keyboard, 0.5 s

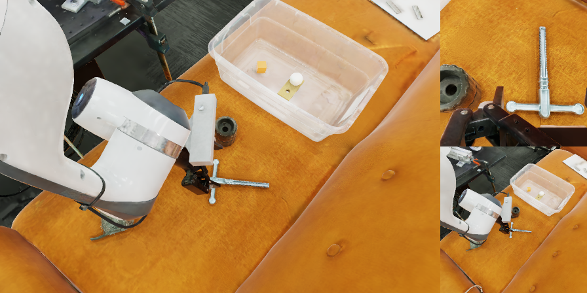R -2 652 271, 57 82 2, -6 6 -100, 87. Camera 729, 0 90 44, 100 0 0

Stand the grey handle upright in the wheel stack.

> f1 s1
